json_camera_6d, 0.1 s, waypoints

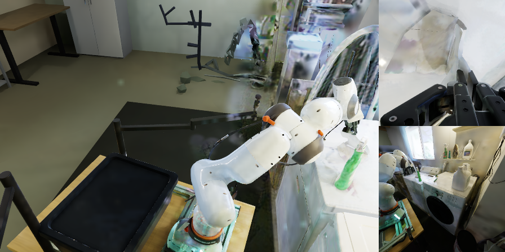R 807 30 1317, 49 63 59, 65 -73 24, 8. Camera 948, 0 -80 -59
{"arm": {"position": [0.807, 0.030, 1.317], "rotation": [-0.581, -0.266, 0.769, 0.646, -0.725, 0.238], "gripper": 0.008}}

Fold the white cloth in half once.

{"arm": {"position": [0.762, 0.068, 1.301], "rotation": [-0.580, -0.260, 0.772, 0.637, -0.735, 0.232], "gripper": 0.000}}
